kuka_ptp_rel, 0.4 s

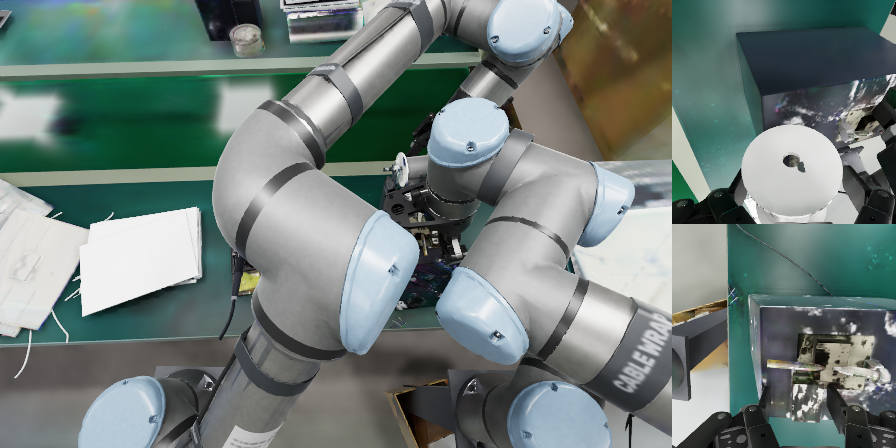R joints -37 -67 -128 -83 83 314, 297 -192 182, 1 -19 -98, 99 16 -2, 56. L joints -128 -138 -39 -132 101 43, 432 -146 205, -38 53 -76, -93 -17 34, 88. Camera 56 -1 747, 44 2 -90, 1 -100 -1

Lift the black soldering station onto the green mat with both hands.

R: PTP_REL {A1 0.28, A2 0.23, A3 2.66, A4 -2.95, A5 0.04, A6 0.26}
R: GRIP(55.2)
L: PTP_REL {A1 0.40, A2 -1.10, A3 4.60, A4 -3.44, A5 0.26, A6 0.32}
L: GRIP(87.6)
